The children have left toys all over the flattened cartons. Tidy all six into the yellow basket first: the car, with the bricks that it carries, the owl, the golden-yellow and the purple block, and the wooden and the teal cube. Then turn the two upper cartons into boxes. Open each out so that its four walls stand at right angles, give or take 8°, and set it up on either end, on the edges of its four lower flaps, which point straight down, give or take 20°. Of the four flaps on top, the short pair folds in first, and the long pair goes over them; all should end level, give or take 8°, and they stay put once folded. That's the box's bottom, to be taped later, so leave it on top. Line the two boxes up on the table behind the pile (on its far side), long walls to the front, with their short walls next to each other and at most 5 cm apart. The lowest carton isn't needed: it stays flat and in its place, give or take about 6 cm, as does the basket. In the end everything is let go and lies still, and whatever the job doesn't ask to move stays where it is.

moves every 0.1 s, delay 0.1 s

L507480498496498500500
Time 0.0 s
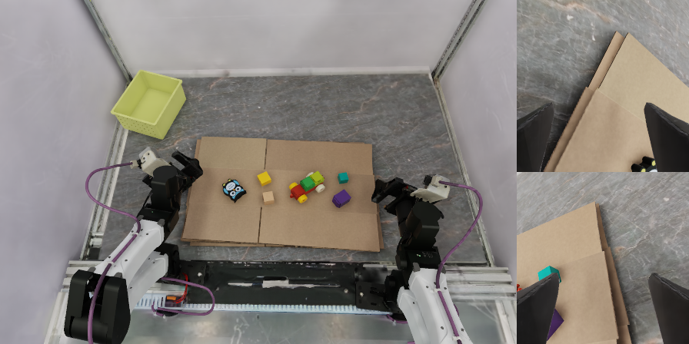C561 R580720356515524596590537477086 L432726379488541590579449534086

L514460495493497500500
L521459494486495502500
L522468493482492504500
L519496486474488507495
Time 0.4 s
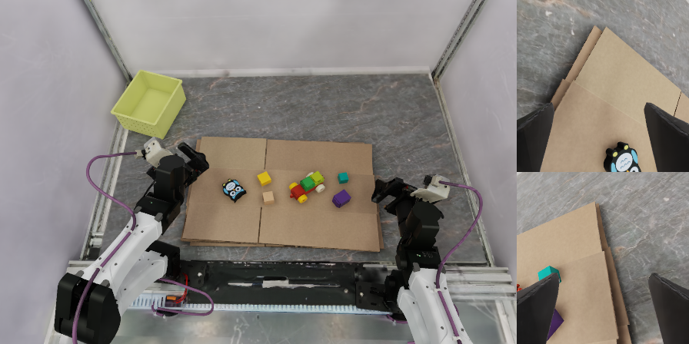C561 R580720356515524596590537477086 L438718378491545589580450534086

L517515481468487510495
L516513479469486510494
L515503480473486509500
L518497480475487506500
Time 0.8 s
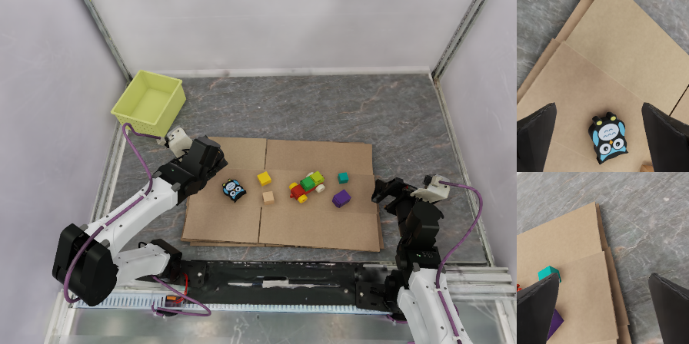C561 R580720356515524596590537477086 L451719375484570569581470550080

L521500478474488505500
L521504477474489506495
L521506476475490506495
L515504478479491505500
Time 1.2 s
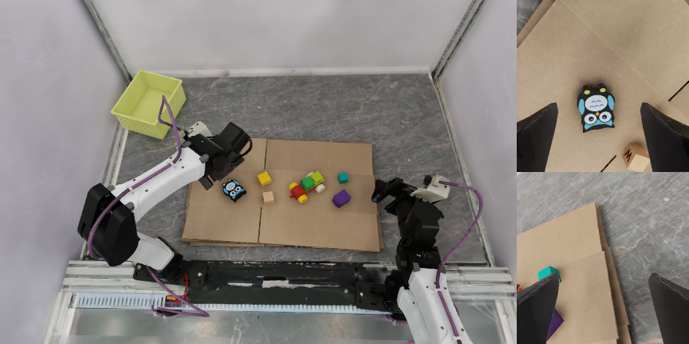C561 R580720356515524596590537477086 L461719371475583549578487561077

L508506482486493504500
L502507486492494503500
L501507490495496503500
L502507494497497503500
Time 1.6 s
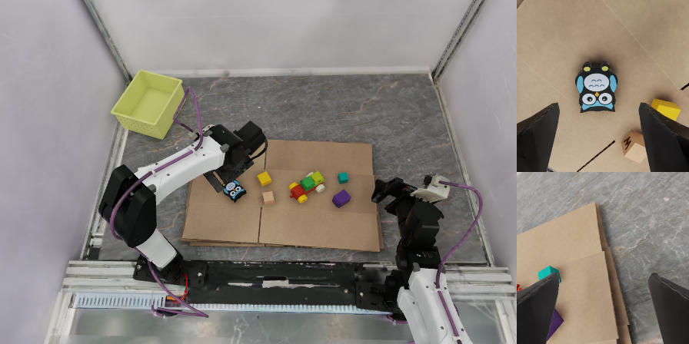C561 R580720356515524596590537477086 L465722367471588537575498566075

L501507496497498503500
L501506497498498502500
L501506498499498502500
L501506497499498502500
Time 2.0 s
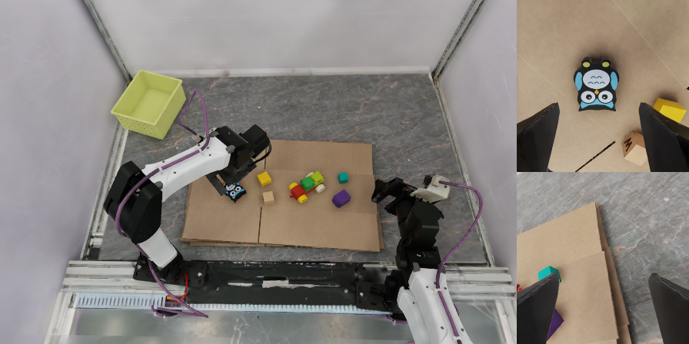C561 R580720356515524596590537477086 L467725366469589534574500567075

L501507498499499503500
L500505498
L498503499
L497501499
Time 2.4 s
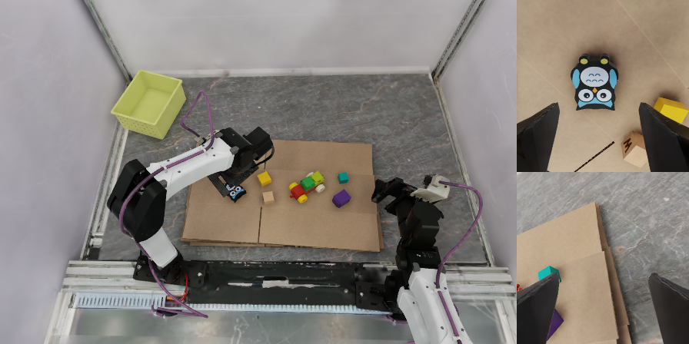C561 R580720356515524596590537477086 L468727366469589533574501567075

L496501500
L496501500
L496501500
L496501500
L496500500
L496499500
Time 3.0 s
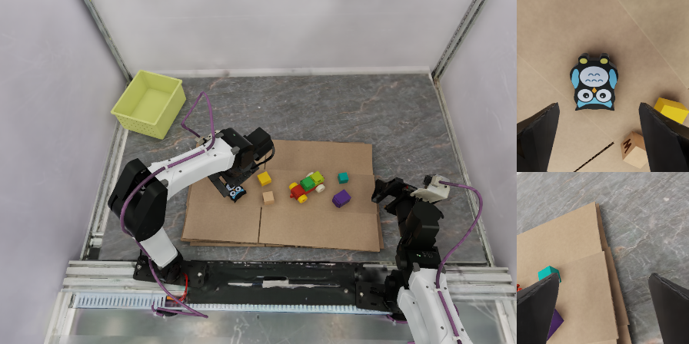C561 R580720356515524596590537477086 L468727366468589533574501567075

L497499500
L497499501
L498498501
L498499500
L498499500
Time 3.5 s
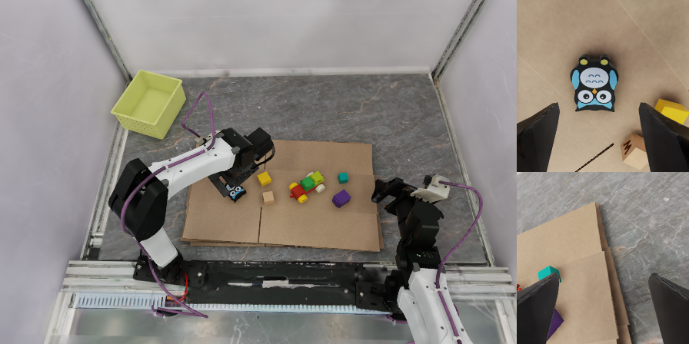C561 R580720356515524596590537477086 L468727366468589533574501568075

hold
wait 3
L498508500
L497515500500502499500
L495521500
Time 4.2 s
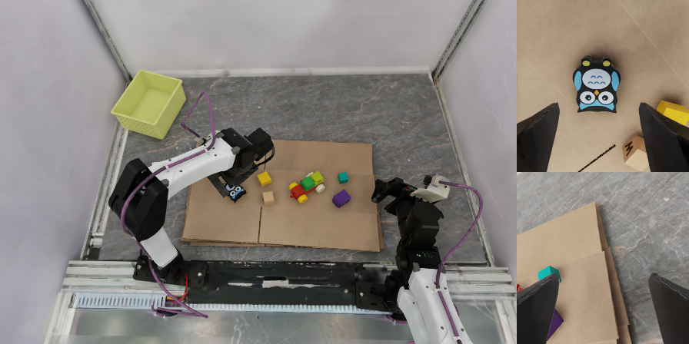C561 R580720356515524596590537477086 L468727366467588533574502568075

L496518501
L500514504
L503512505501502497500
L502513504
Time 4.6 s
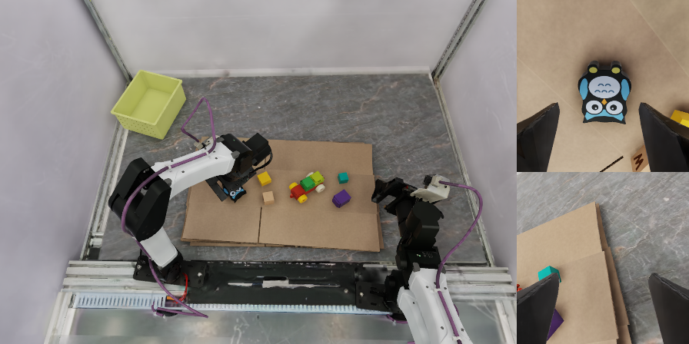C561 R580720356515524596590537477086 L466732365466588533574503567075

L501515502
L500515502
L500515501
L501515502
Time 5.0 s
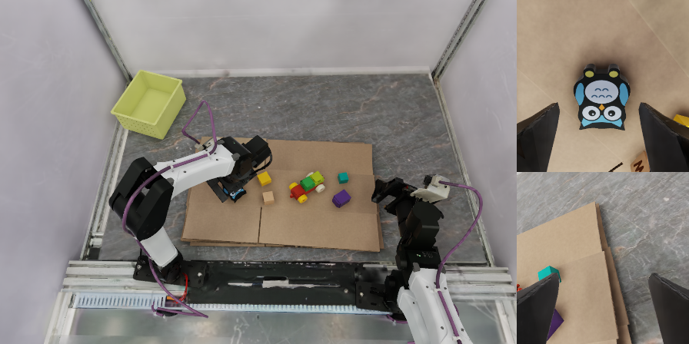C561 R580720356515524596590537477086 L466735365467588533574503567075

L501512502
L501509502
L500507501
L499505500
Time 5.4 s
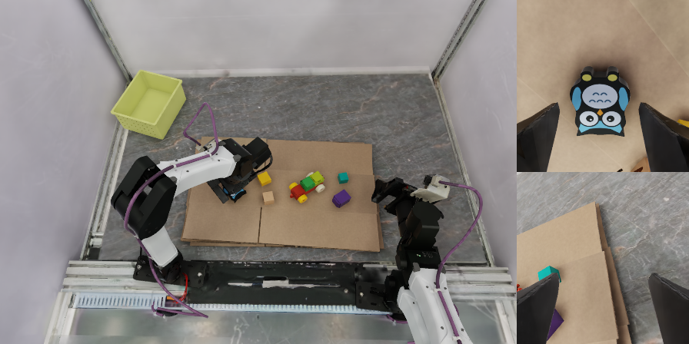C561 R580720356515524596590537477086 L466737365467588534574502567075

L499505500
L499505500
L500504500
L501503500
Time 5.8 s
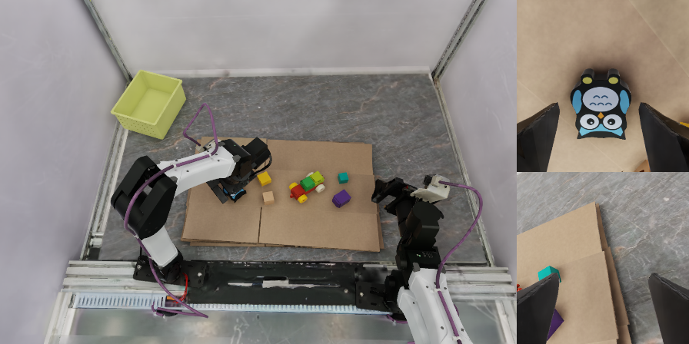C561 R580720356515524596590537477086 L466738365467588534575502567075

L502502499
L502501499
hold
hold
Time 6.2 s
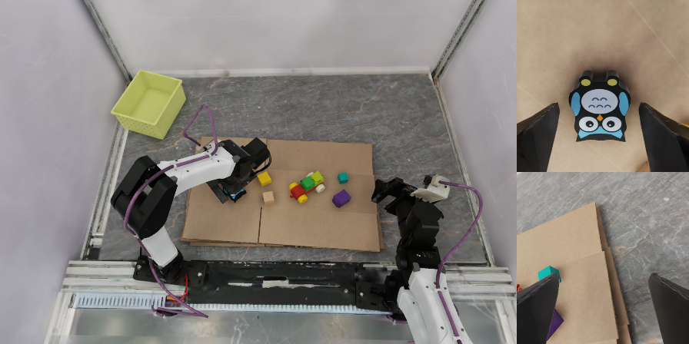C561 R580720356515524596590537477086 L466738366468588534575502566075

hold
hold
hold
L500500500500499501460
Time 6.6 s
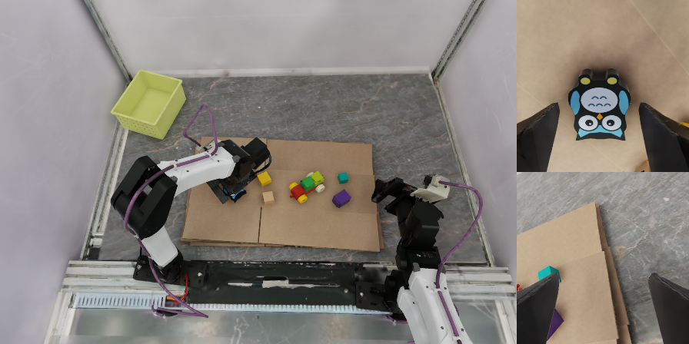C561 R580720356515524596590537477086 L466739365468589533575502566075

L499500500500499501460
L499500500500499501460
L499499500501500500460
L500499500501500500460
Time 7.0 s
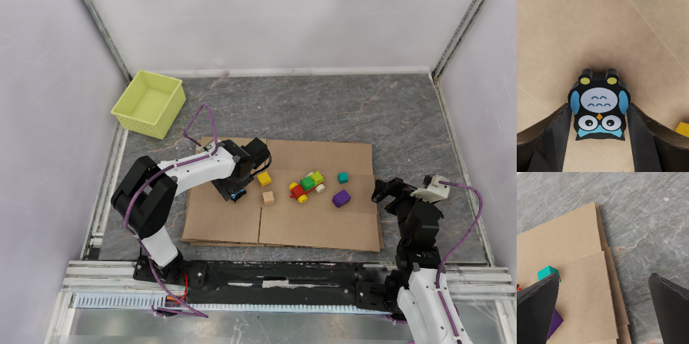C561 R580720356515524596590537477086 L466739365469589533575502566051

L500499500501500500460
L496475503502501501490
L493450506504503502490
L488430513505506503490
L484416520507509503490
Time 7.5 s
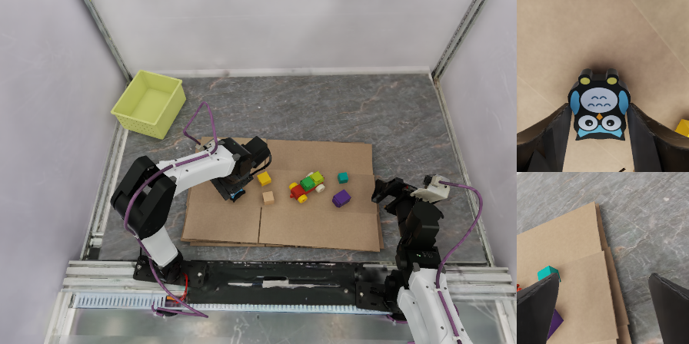C561 R580720356515524596590537477086 L466737365467589532575504566051

L473425531508513503490
L466439538508516505490
L461465539505519506490
L463479539503520507490
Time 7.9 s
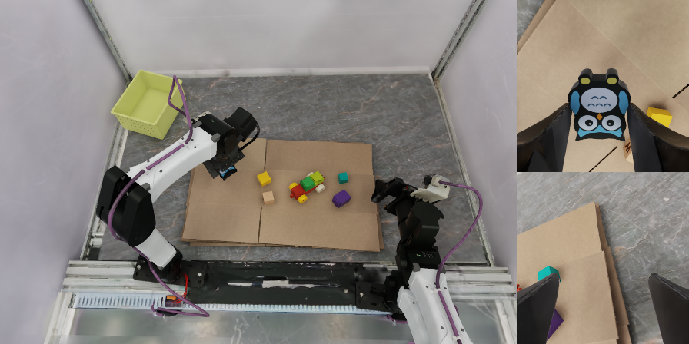C561 R580720356515524596590537477086 L459716375471587540580500559051

L471487537503521505490
L479488540505520503490
L483488544506520501490
L484488548507519501490
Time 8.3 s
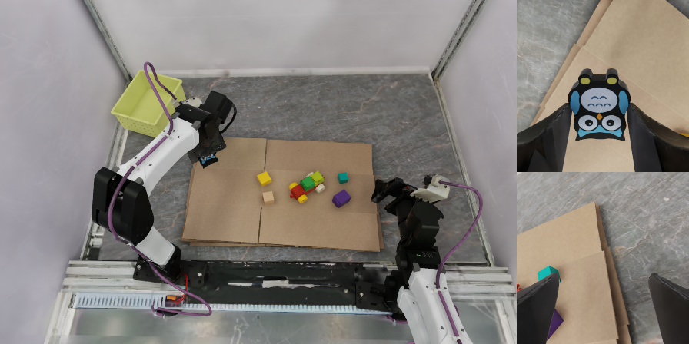C561 R580720356515524596590537477086 L448714384470586542588507548051

L489489543507516500490
L489488545508517501490
L488484548510517500490
L483481553511518500490
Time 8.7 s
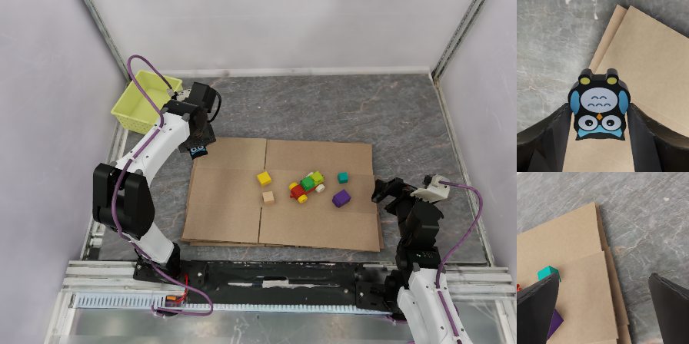C561 R580720356515524596590537477086 L441716391473586544592509538051

L487481547511514500490
L487481547511515500490
L487481548511517501490
L481480553511518501490
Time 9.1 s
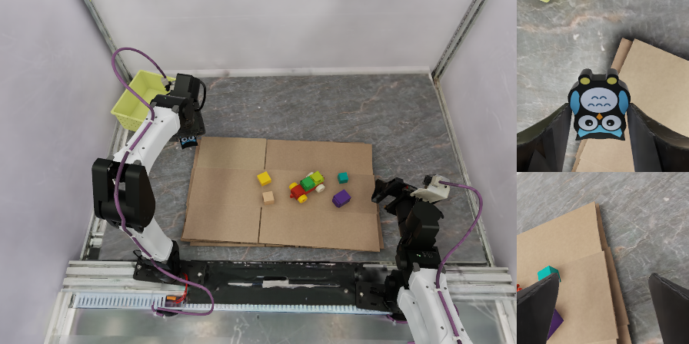C561 R580720356515524596590537477086 L434715401477585548596510527051

L485480547512514500490
L485480547512515501490
L486479548512516501490
L481477555513517502490
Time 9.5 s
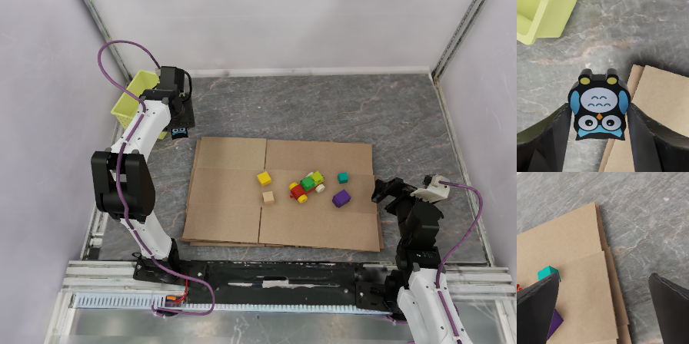C561 R580720356515524596590537477086 L426716410481584551598511517052

L484478547512514501490
L483478546512515502490
L483477547512516502490
L479476554513517502490
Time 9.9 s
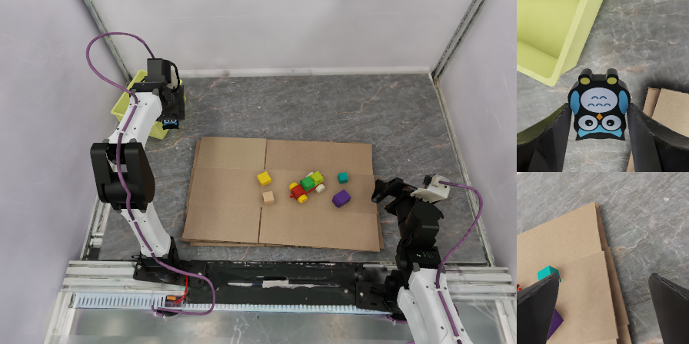C561 R580720356515524596590537477086 L419716419485583554599513507052

L483477546513514501490
L481480544511515502490
L481481544510517502490
L480480547509518502490
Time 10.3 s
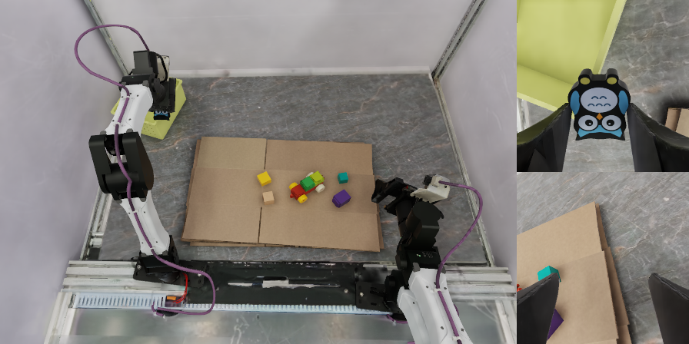C561 R580720356515524596590537477086 L412715429490581558599514498052

L476483545508518502490
L476484542507518503490
L477483543508519503490
L486482533508516502490
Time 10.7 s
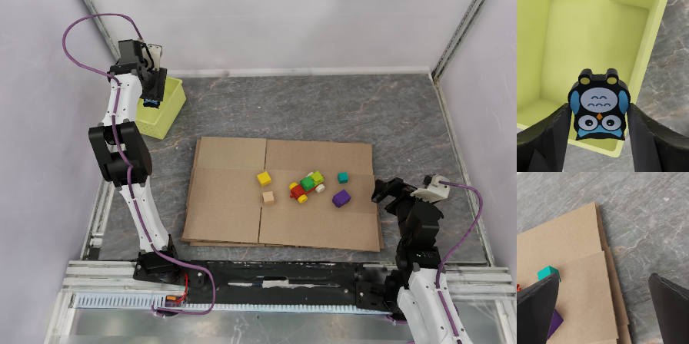C561 R580720356515524596590537477086 L403715441495579561598517486052

L487490532507516501490
L487496532506515501490
L487498536507515501490
L489510533506512500490
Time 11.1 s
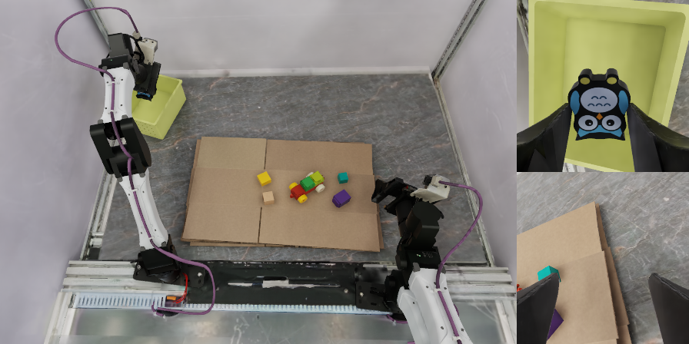C561 R580720356515524596590537477086 L397716448500578562596518477052

L493518528505510500490
L498511524506508500490
L501513521506507500490
L502512520507505499490
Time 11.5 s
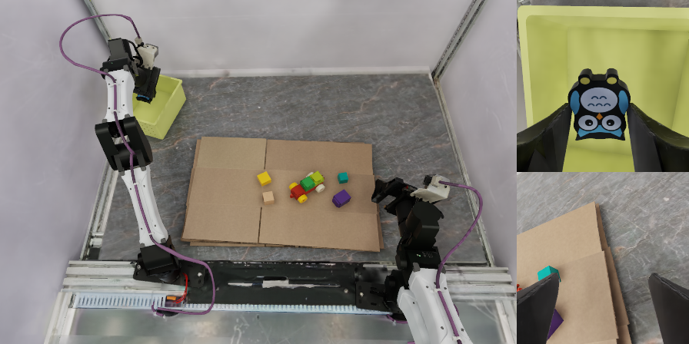C561 R580720356515524596590537477086 L393728454503581559594518470052

L501510521507505499490
L501513520507504499490
L502515518505504499490
L502509518506504499490
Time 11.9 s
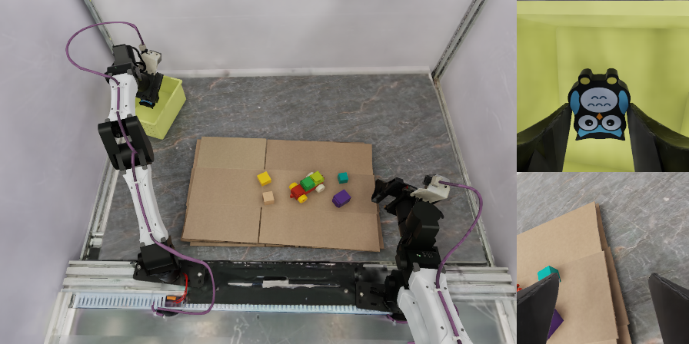C561 R580720356515524596590537477086 L393736455505582557594516469052

L502502518507504499490
L502496519508504499490
L502491520510504500490
L502488521510504500490
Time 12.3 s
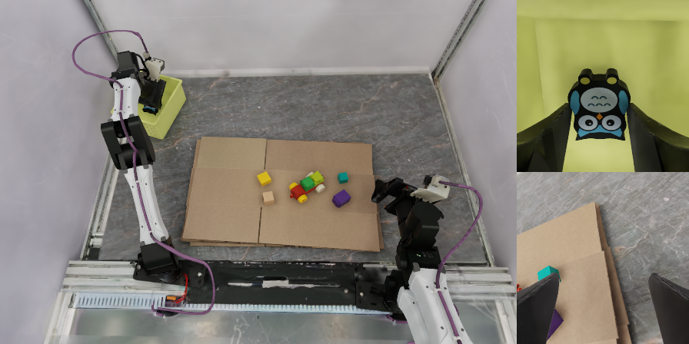C561 R580720356515524596590537477086 L393743455505585553594514468051

L502490520510504500490
L502493520509504499490
L502494519509503499490
L502494519509504499490
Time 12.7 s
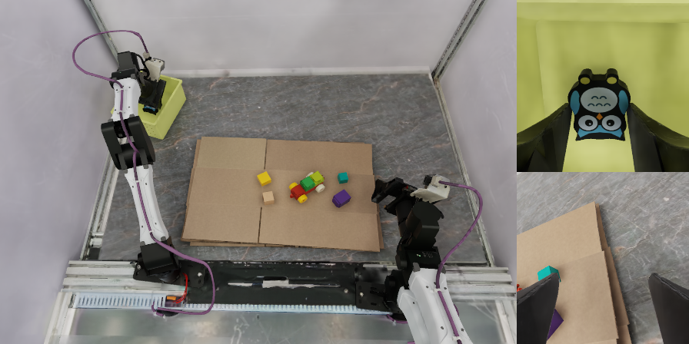C561 R580720356515524596590537477086 L393743455505584553594514468052

L502493519509503499490
L502493519509503499490
L502493519509503499490
L502493519509503499490
L502492518509503499490
L502492516508503500490
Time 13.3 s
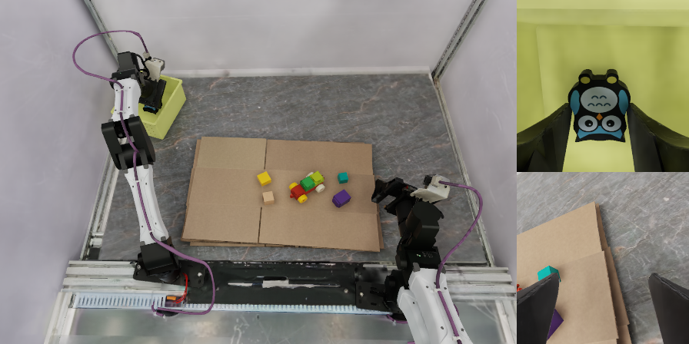C561 R580720356515524596590537477086 L393744456506583555594514468052

L501492511505502500490
L500493506503501501490
L500493502
L500494499
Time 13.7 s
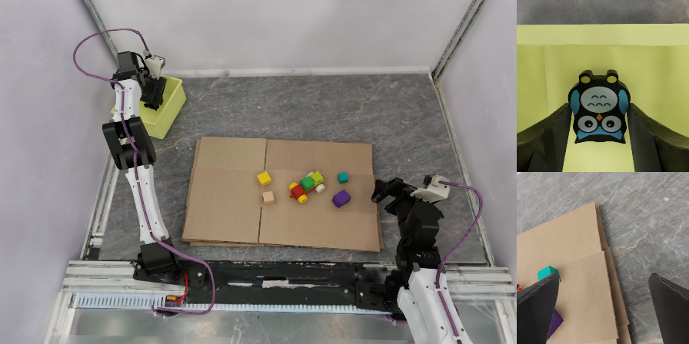C561 R580720356515524596590537477086 L394743460508580560593515467051

L500495497
L501495497
L501495497
L501496497
L501496497
L501496497
L501496497
L500496497
L501496497
L500495497
L500496498
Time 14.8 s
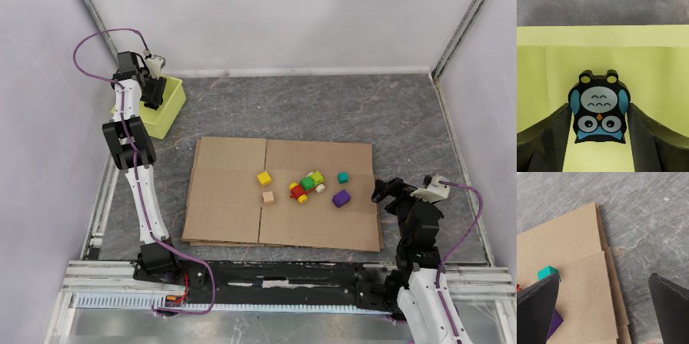C561 R580720356515524596590537477086 L394743460508580560593515467051

L500496499
L500497500
hold
hold
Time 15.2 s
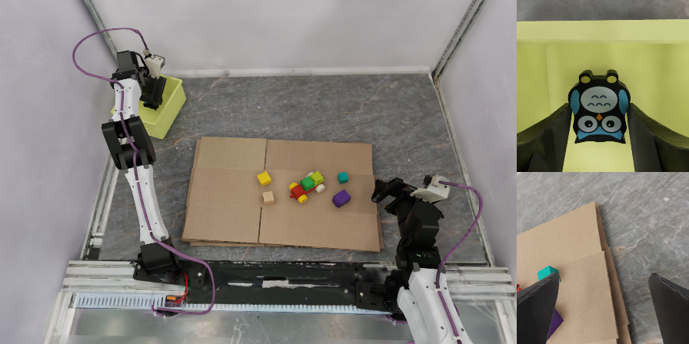C561 R580720356515524596590537477086 L394742460507580559593516467051

hold
hold
L500501501500500500514
L500501501500500500513
L500500501500500500512
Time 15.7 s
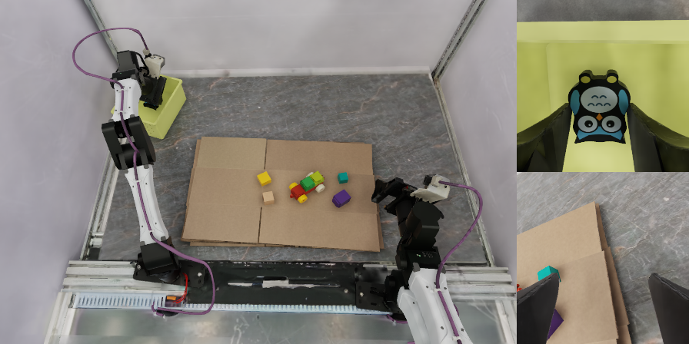C561 R580720356515524596590537477086 L394742460507580559593516467057

hold
hold
hold
hold
L501480494501501500500
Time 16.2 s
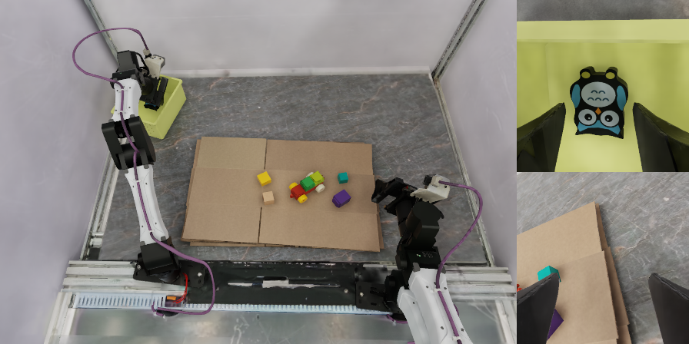C561 R580720356515524596590537477086 L394742459507580559593516467063

L501459486
L501439485505501500500
L500426487508501501500
L502425489509502501500
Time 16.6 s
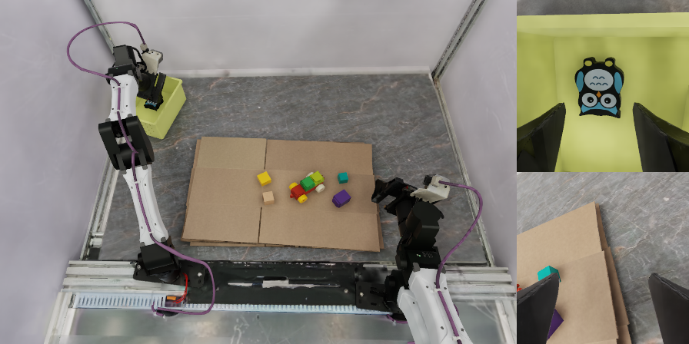C561 R580720356515524596590537477086 L394735457507580560593516467063

L505435488508502501500
L518462482503504500500
L529478479501505500500
L539491477499506501500
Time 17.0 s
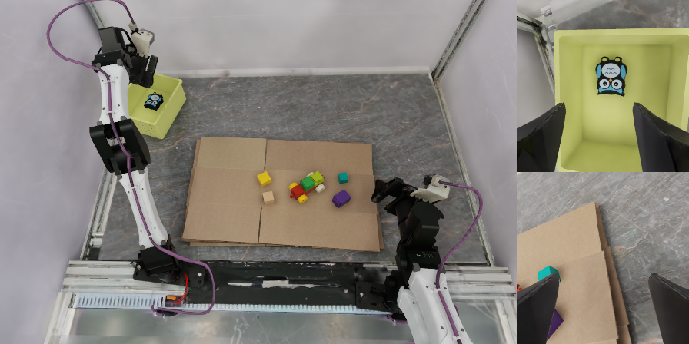C561 R580720356515524596590537477086 L396709453506573568592522469063

L542499480499506500500
L541504482500505500500
L535508480499502499500
L521508486
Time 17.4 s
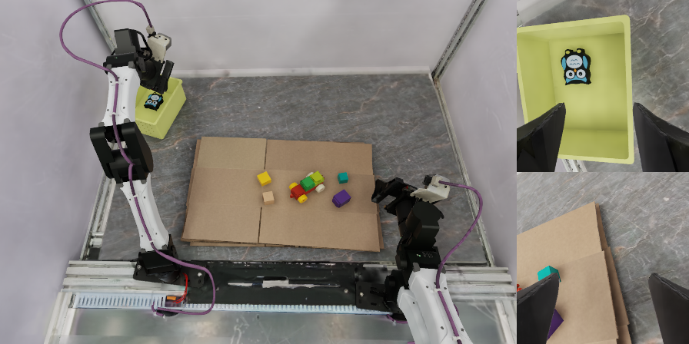C561 R580720356515524596590537477086 L409707446511575565590521461063

L520505487500500499500
L524505486500501499500
L531508479499503499500
L525507485
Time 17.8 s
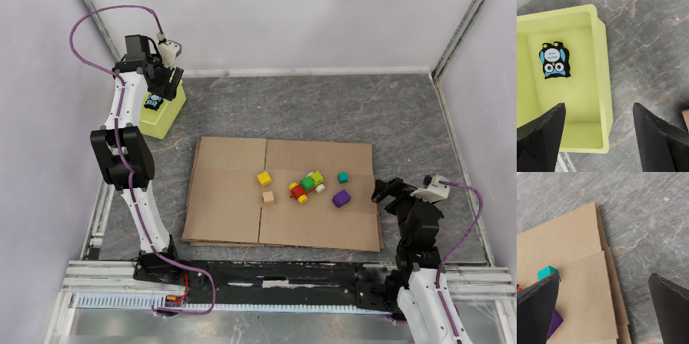C561 R580720356515524596590537477086 L418708438513577562588520457063

L527505485500502499500
L528506485500502499500
L530511479498502499500
L524510484
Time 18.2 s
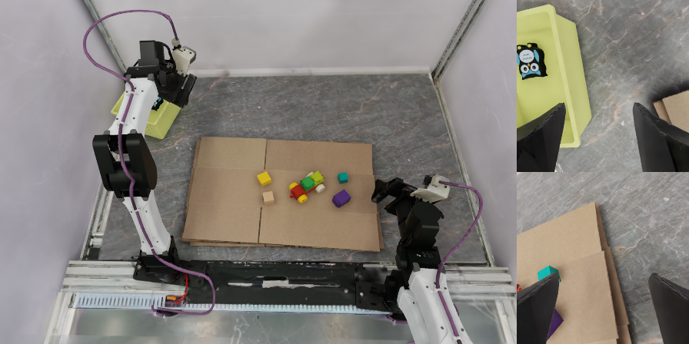C561 R580720356515524596590537477086 L428708431516578561586519452063

L525509484498502499500
L527510483498502499500
L531513477496502499500
L524512482497501499500
